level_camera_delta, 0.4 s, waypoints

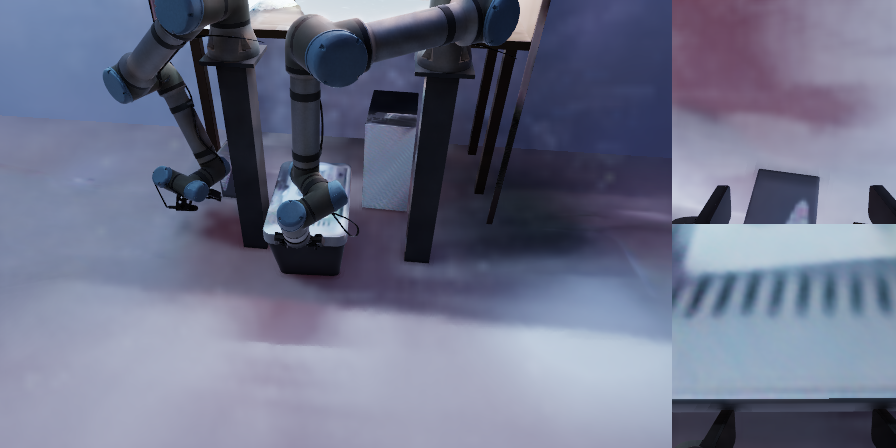R -108 1006 1142, 3 82 57, 100 0 -6, 87. L -511 1156 1602, 31 76 58, -95 18 27, 88. Camera 1230, 0 63 78, 100 0 0

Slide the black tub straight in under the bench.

R512501587501498500501 L500500500
